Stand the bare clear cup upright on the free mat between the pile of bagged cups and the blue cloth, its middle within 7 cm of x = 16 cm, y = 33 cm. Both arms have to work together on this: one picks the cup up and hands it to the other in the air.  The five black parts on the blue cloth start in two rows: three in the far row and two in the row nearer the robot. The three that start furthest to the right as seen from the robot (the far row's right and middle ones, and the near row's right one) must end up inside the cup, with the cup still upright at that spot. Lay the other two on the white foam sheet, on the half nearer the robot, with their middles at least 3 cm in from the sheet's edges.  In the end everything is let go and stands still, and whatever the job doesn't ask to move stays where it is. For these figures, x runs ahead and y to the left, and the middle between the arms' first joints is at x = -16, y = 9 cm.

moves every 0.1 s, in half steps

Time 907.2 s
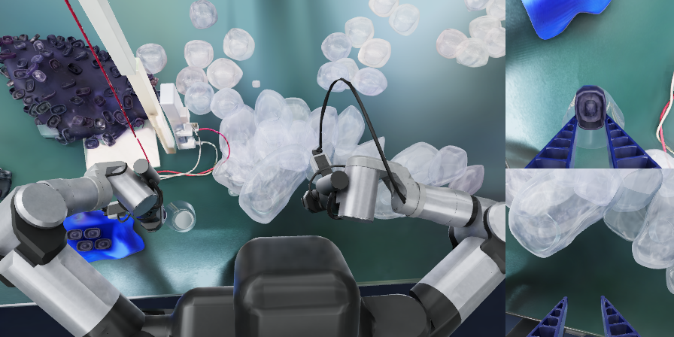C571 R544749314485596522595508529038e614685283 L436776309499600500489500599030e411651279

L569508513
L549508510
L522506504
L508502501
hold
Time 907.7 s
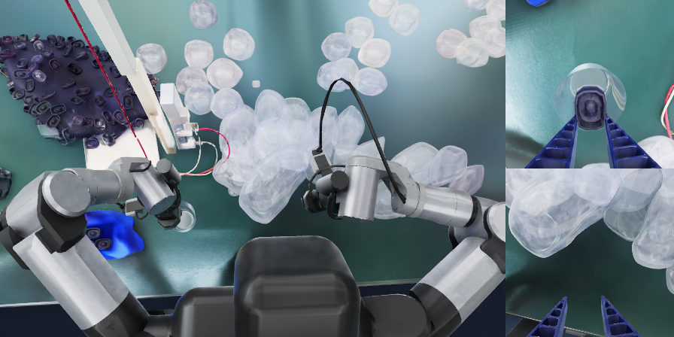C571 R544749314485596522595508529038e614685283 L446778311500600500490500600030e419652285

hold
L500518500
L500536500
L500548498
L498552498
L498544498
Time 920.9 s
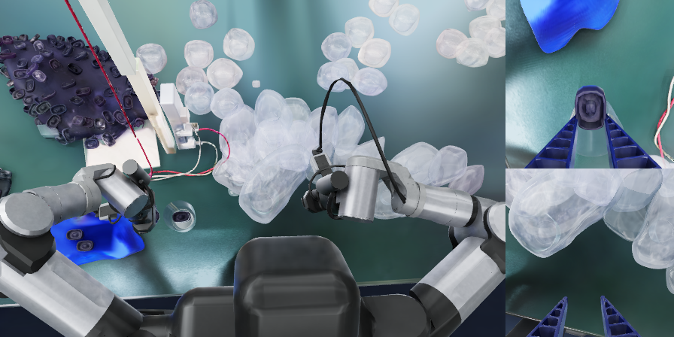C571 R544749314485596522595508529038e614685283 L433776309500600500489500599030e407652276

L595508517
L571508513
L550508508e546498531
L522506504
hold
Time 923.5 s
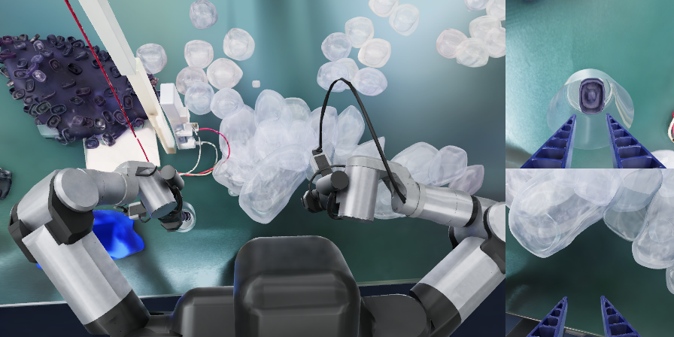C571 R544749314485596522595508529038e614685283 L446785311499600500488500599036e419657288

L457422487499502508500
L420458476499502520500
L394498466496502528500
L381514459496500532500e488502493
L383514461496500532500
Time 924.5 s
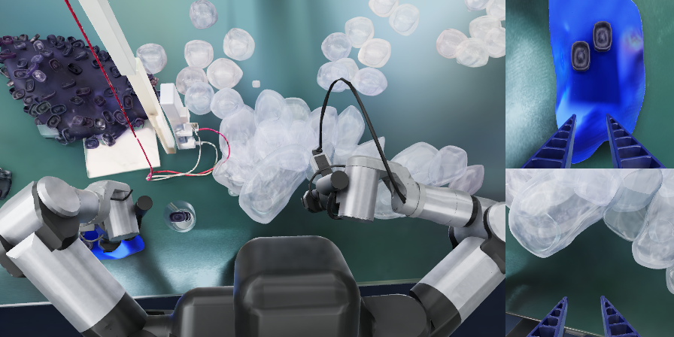C571 R544749314485596522595508529038e614685283 L395781296453588496490499599036e413654282

L396530462496500530500e487556511
L435540477497498520500
L467542488497500516500
L488526497499500508500
L498508498
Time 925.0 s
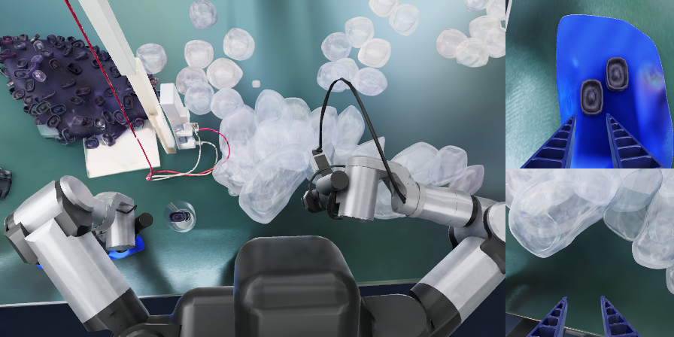C571 R544749314485596522595508529038e614685283 L380789290439579494490500599036e414666287

hold
hold
hold
L492512501500502500509
L484522501500502500509
L480528497498500500505
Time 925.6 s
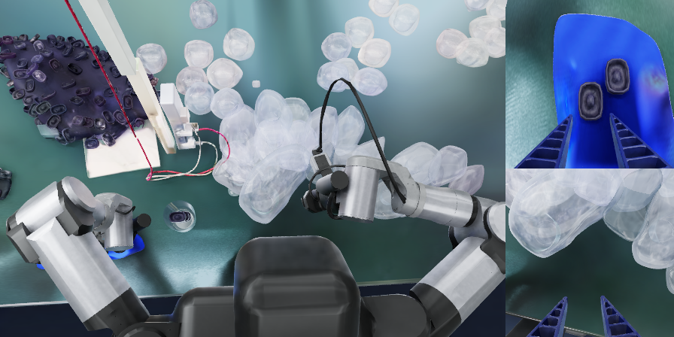C571 R544749314485596522595508529038e614685283 L378791291439579494490500599044e413668287

L480530499
L484526497
L486520497e487522491
L494510500e487512491
L496502500
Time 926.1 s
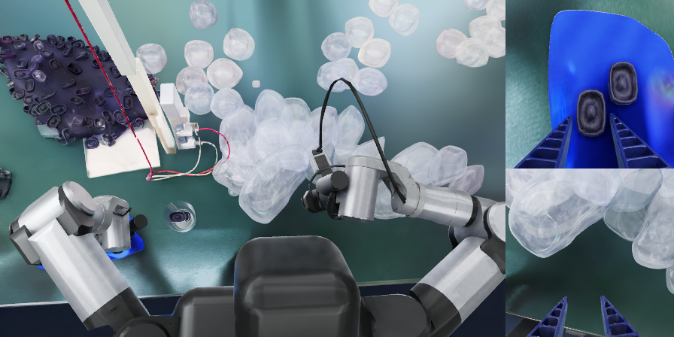C571 R544749314485596522595508529038e614685283 L375796290439579493489500599044e411673286

hold
hold
hold
hold
L500500500500502500460
L500500500500500500460
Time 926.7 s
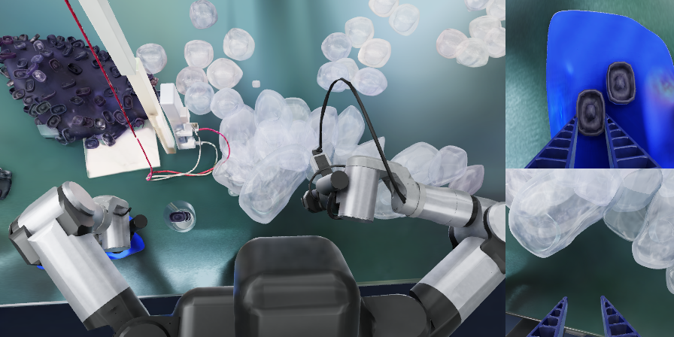C571 R544749314485596522595508529038e614685283 L374796291439579494490500600030e411673286

L500502498500500500471
L500502500500500500471
L502500500500500500471
L502474502
L502446506
L499438544500520502490
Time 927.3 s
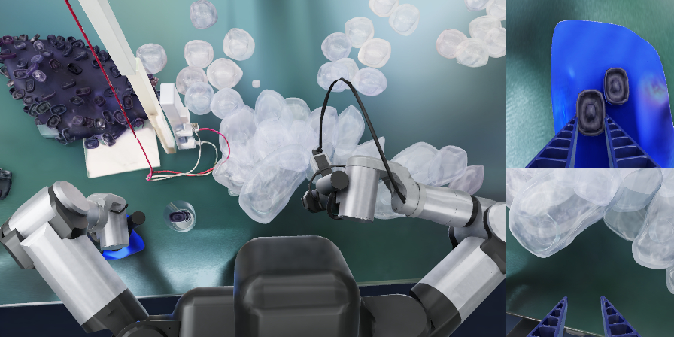C571 R544749314485596523595508529038e614685283 L375790292439579495493500600030e410668284

L502444580500540500490
L502468604502554500490e495474490
L500488612502562500490e491496491
L504498615500564500490
L501496616500564500490
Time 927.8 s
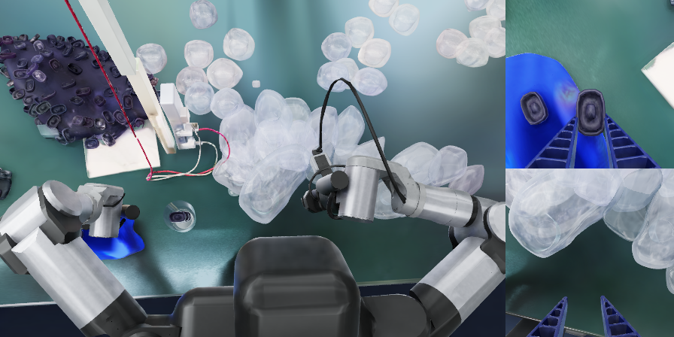C571 R544749314485596523595508529038e614685283 L376784321445579528545499590030e410664283

L500498614500566502490
L498500612500564502490e483522489
L504508609500562502490e481534491
L508514609502560500490
L508516581502546500490
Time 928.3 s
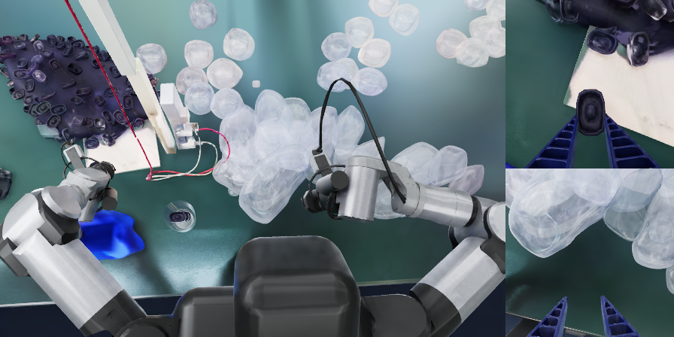C571 R544749314485596523595508529038e614685283 L379786349469579553586500551030e407670282

L502514558502532502490
L502510528500516500490
L499502508
hold
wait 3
L496512506
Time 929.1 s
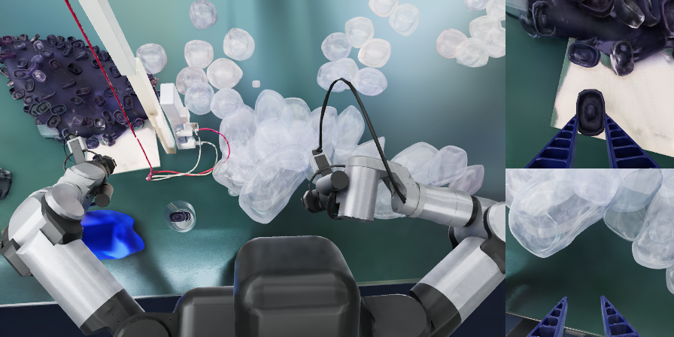C571 R544749314485596523595508529038e614685283 L379788355475579556591499541030e407675282

L493522512
L491530513
L491530515
L493524512
L493516510
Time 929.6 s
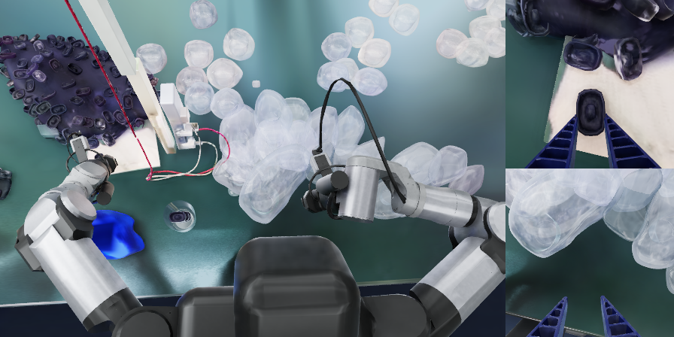C571 R544749314485596523595508529038e614685283 L378794358475579556592500540030e409682284

L496508506
hold
hold
hold
hold
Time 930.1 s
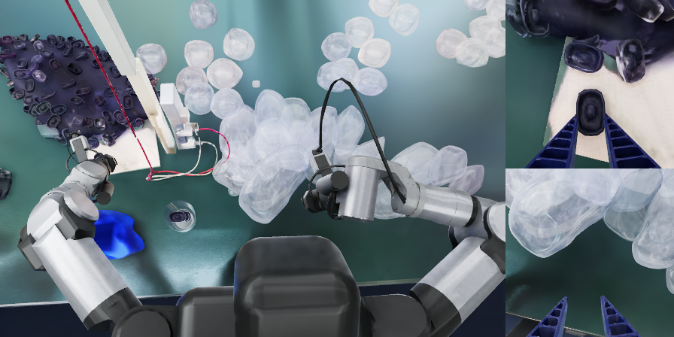C571 R544749314485596523595508529038e614685283 L377795358475579556591500541030e409683284

L502498498500500500514
L502496498500500500512
L505474486500500500510
L508454477
L506442446500488502500
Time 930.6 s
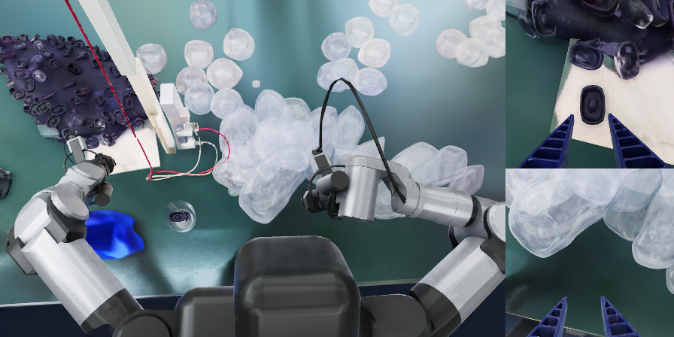C571 R544749314485596523595508529038e614685283 L378788354473578556590500544040e407676282

L506440420500476500500
L498466398498456500500
L488490393498440500500
L486500391498436498500e487488483
L482500392498436500500e482496479
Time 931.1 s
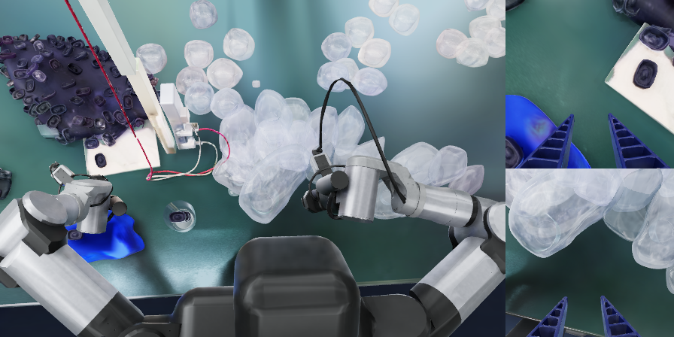C571 R544749314485596523595508529038e614685283 L374782328450578537559500581040e404664278

L484502393498436500500
L486500395500434498500
L482506396500436500500
L481514400500436500500
L487530431498450500500
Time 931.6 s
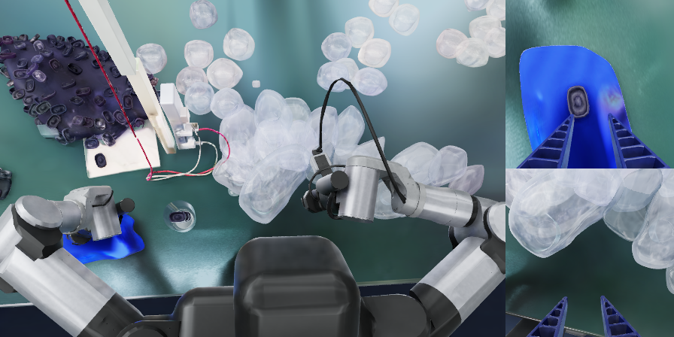C571 R544749314485596523595508529038e614685283 L370784302438579502504500600040e403666276

L491538465500464500500
L497524490502482500500e501526508
L496508496
hold
hold
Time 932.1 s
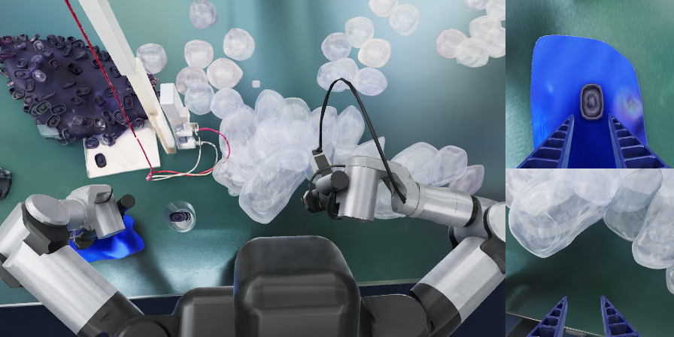C571 R544749314485596523595508529038e614685283 L369789299439579495492500600040e403670278

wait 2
L490510501
L484522501
L482530499
L482532499
L484526499
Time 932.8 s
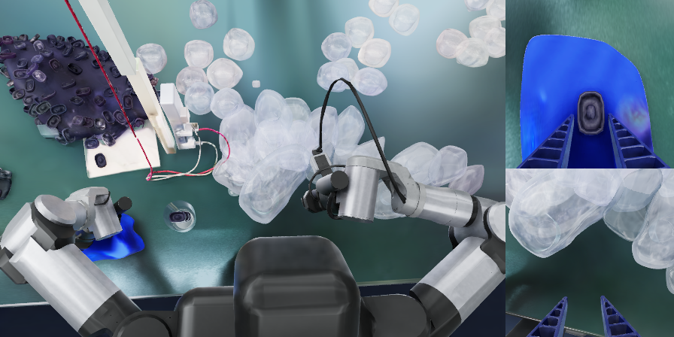C571 R544749314485596523595508529038e614685283 L365794299439579495491499600040e404674279

L488520499
L494510500
L498504500
hold
hold
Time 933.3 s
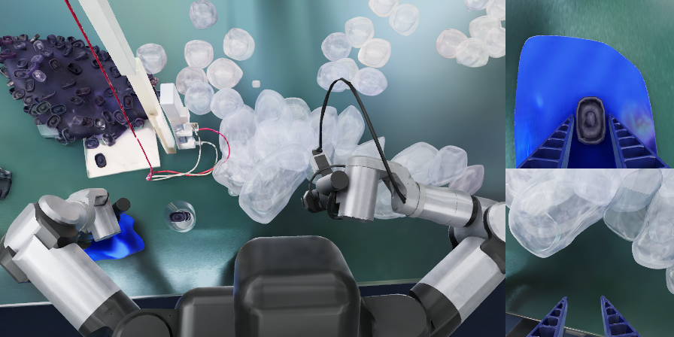C571 R544749314485596523595508529038e614685283 L363796298438579495491499600040e404677279

hold
hold
hold
hold
hold
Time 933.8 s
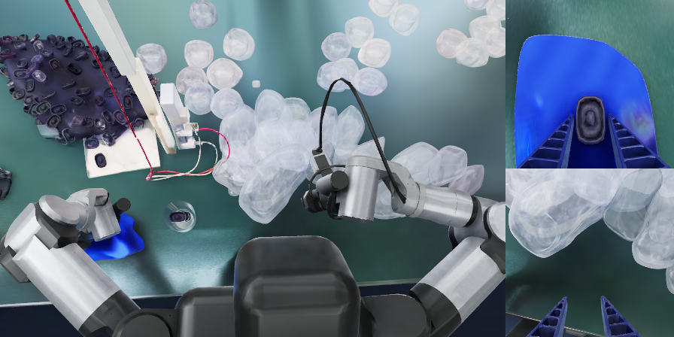C571 R544749314485596523595508529038e614685283 L364796299438579495492499600040e404677279

L500500500500498500460
L500500500500498500460
L500500500500500500471
L500500500500500500471
L500500500500500500471
L500480500
L502462502
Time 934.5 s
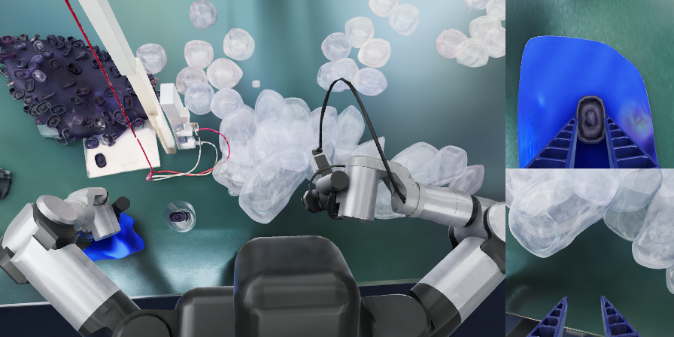C571 R544749314485596523595508529038e614685283 L364794299439579495491499600030e404675279

L509446521500506500490
L518442533500514500490
L532458562500534500490
L540480583500554500490
L547492592500560500490
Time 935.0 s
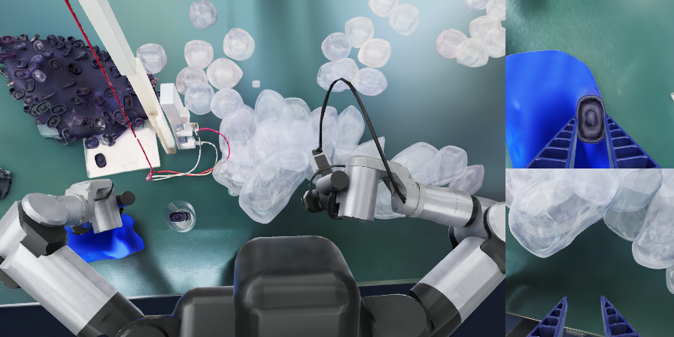C571 R544749314485596523595508529038e614685283 L370784311439579510516500599030e404667278

L546496588500560500490
L546498590500560500490
L544498589500560500490
L543496591500560500490e498506500
L542496589500560500490e496508498
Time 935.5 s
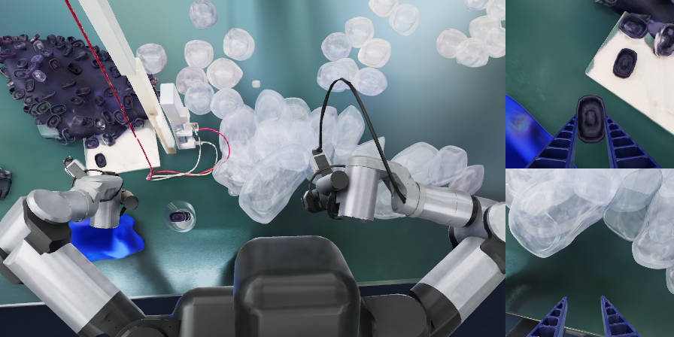C571 R544749314485596523595508529038e614685283 L382784335454579541567500574030e405667280

L543498591502558500490
L541498593502558500490
L534516583500546500490
L521532574500534502490
L510542553500518502490
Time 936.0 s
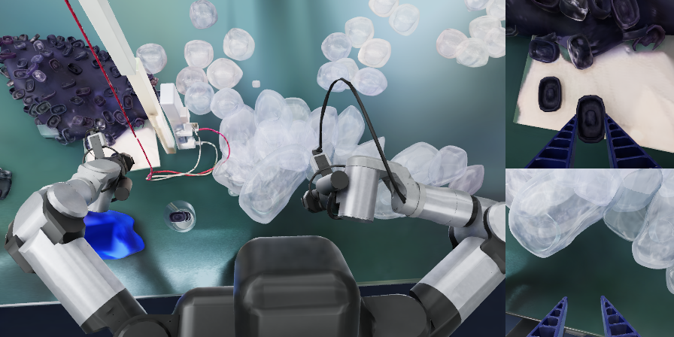C571 R544749314485596523595508529038e614685283 L393788359479579558594500535030e409674284

L497542538
L496534522
L497522514
L498510506e498516498
L500504502e494508496
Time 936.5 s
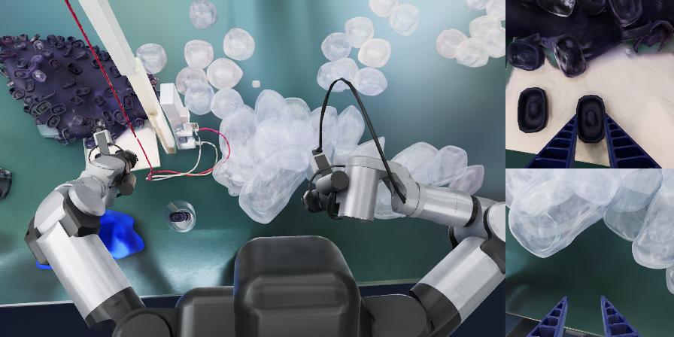C571 R544749314485596523595508529038e614685283 L393795363479579558594501533030e413682287

hold
L498498502
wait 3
L498496500500500500514
L498496498500500500509
L503480488500500500507
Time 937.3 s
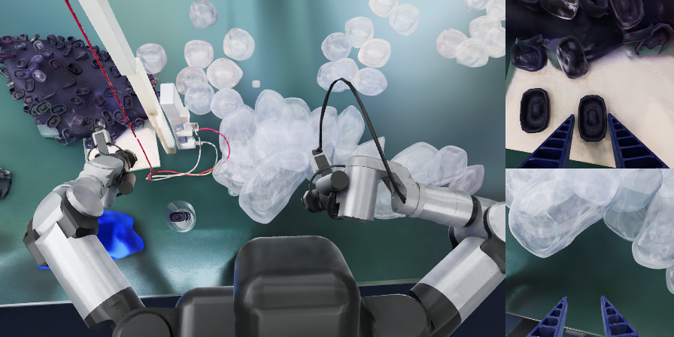C571 R544749314485596523595508529038e614685283 L392794362478579558594500534039e411681285

L509464481
L511442465
L508432444
L495440431
L489456427
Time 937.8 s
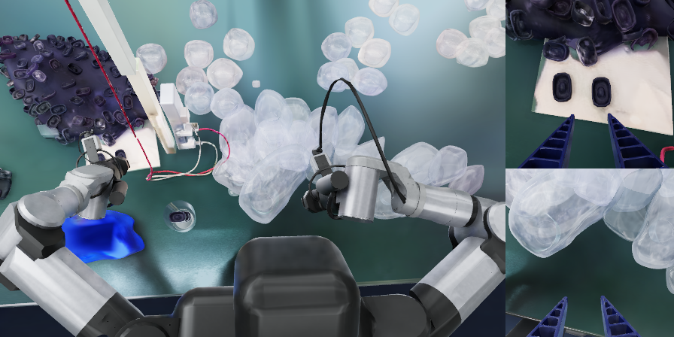C571 R544749314485596523595508529038e614685283 L392779350478578558594500534039e402667276

L486472439e456476439
L491482455e467488451
L499492480
L502500494
hold
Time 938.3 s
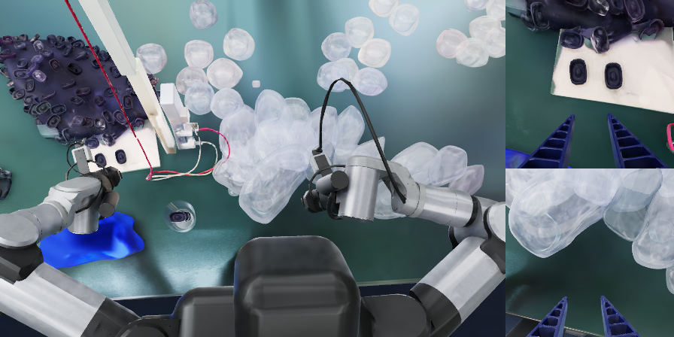C571 R544749314485596523595508529038e614685283 L389776343478579558594500535039e396663268

hold
hold
hold
hold
hold
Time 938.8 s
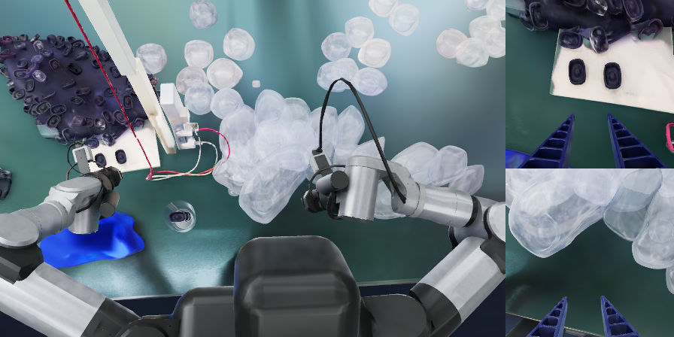C571 R544749314485596523595508529038e614685283 L390776343479579558594500534039e397663268

hold
hold
hold
hold
hold
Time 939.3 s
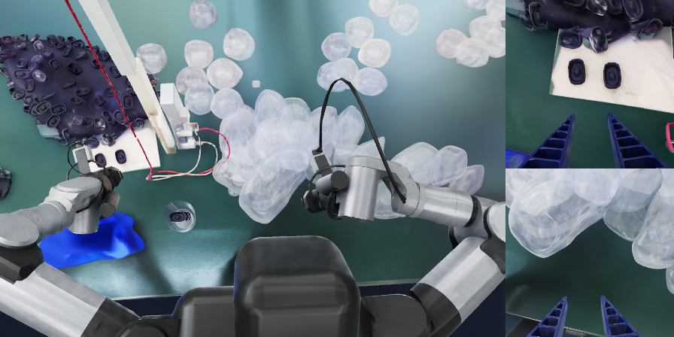C571 R544749314485596523595508529038e614685283 L390776343479579558594500534039e397663268

done
